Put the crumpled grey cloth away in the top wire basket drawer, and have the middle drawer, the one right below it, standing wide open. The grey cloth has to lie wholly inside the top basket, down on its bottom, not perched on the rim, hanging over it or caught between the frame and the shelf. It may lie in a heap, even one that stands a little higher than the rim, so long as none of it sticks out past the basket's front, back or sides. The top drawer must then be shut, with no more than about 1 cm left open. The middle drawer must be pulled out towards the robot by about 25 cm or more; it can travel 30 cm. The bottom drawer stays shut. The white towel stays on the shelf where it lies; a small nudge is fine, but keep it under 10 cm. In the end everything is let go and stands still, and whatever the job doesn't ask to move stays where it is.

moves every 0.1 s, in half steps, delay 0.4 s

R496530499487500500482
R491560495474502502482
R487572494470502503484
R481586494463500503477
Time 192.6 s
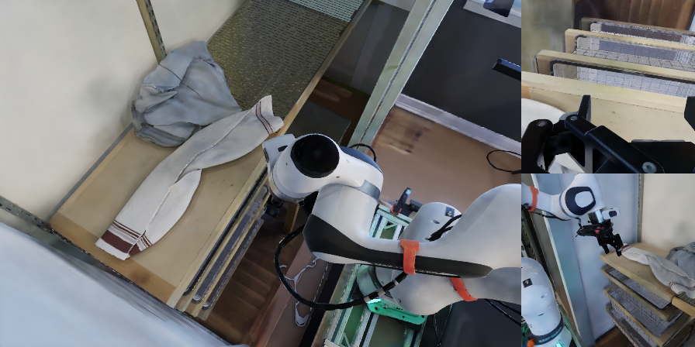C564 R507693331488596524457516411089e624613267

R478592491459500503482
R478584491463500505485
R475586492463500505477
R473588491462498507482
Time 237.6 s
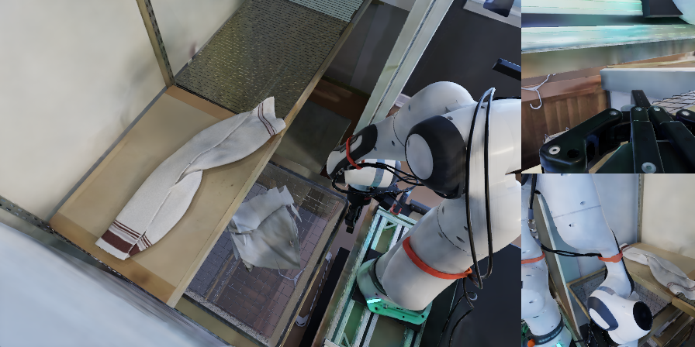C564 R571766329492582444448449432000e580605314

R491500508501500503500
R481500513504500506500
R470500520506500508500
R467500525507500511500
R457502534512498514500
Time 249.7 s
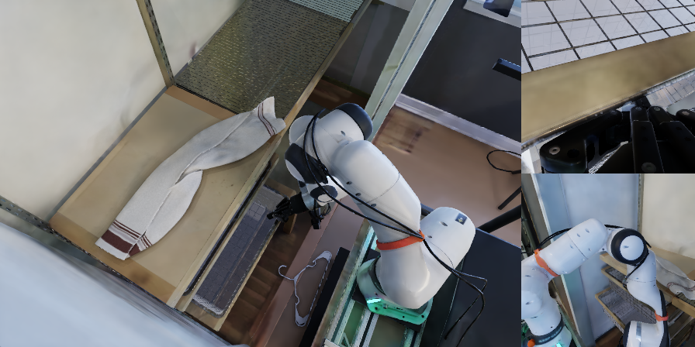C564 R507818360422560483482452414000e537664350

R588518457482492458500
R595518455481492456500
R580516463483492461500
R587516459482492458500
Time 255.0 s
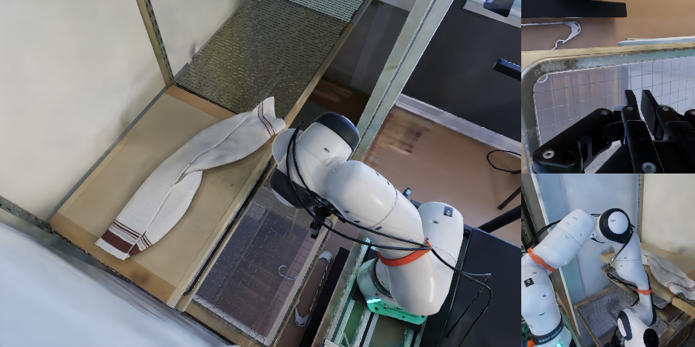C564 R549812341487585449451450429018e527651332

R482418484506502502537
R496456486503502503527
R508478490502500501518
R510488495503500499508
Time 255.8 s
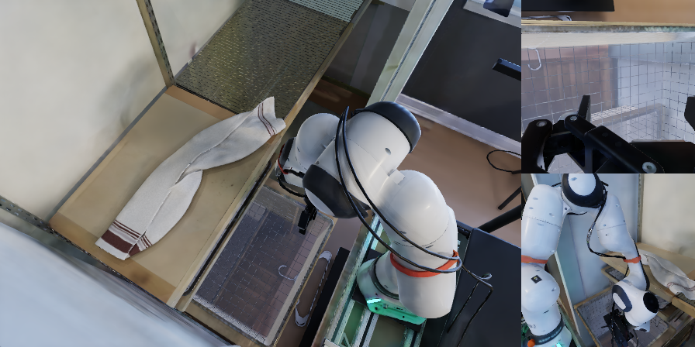C564 R539785339488587452451453427089e540623317

R498496499
hold
hold
hold
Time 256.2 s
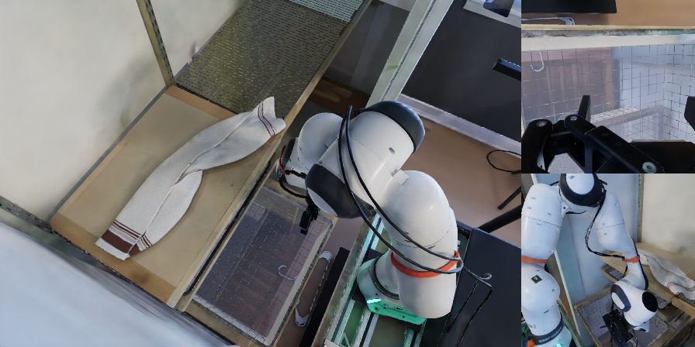C564 R540784339488587453451454426089e541622316

hold
hold
hold
hold
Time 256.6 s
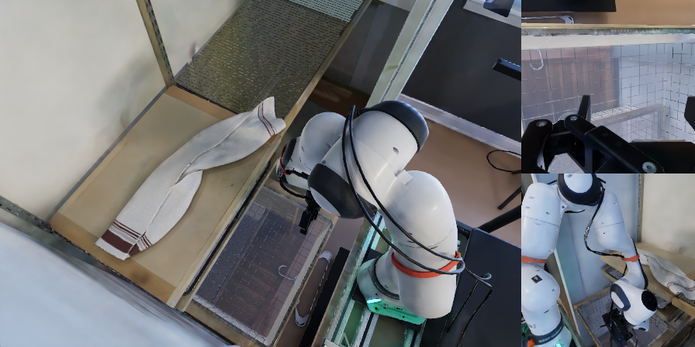C564 R540784338488588453451454426089e542621316

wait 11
R497500503
R497500503
hold
hold
hold
hold
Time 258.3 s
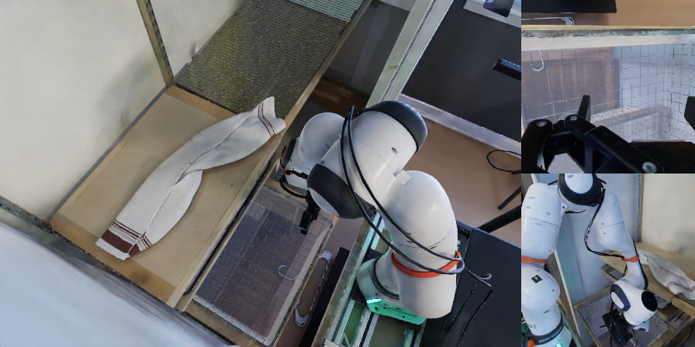C564 R540784338488588453451454426089e542621316

hold
hold
hold
hold
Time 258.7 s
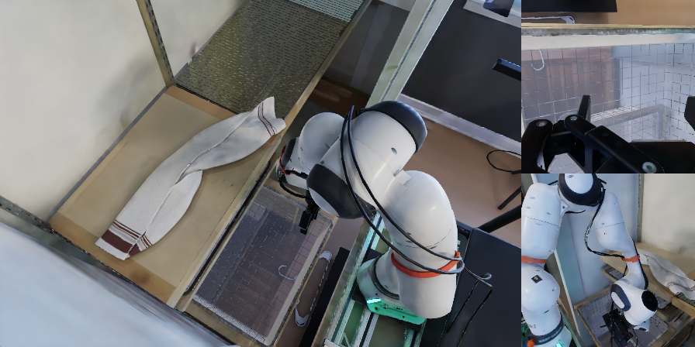C564 R540784339488588453451454426089e542621316

done
